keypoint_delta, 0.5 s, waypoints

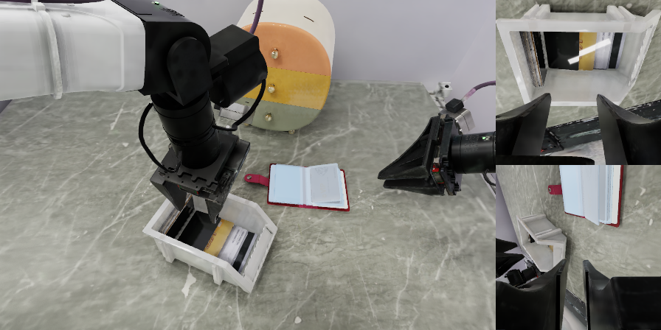R 240 383 321, -67 60 44, 62 78 -13, 19. L -61 381 257, 9 99 14, 92 -3 -39, 50. Camera 501, 2 75 66, 100 -3 0

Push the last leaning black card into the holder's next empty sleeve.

R524496507483484489485494492 L500511498483503495492498493
